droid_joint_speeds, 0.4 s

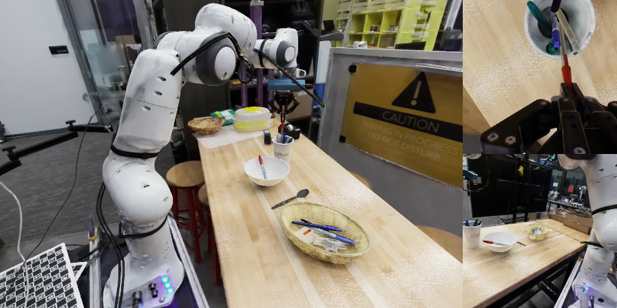R joints 10 24 14 -82 -7 106 -23, 639 246 198, 0 0 -100, -73 68 0, 7. Camera 3 -513 543, 39 80 -46, 88 -47 -6

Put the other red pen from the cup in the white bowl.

[0.00, -0.01, 0.00, -0.01, 0.00, 0.00, 0.00, 0.99]
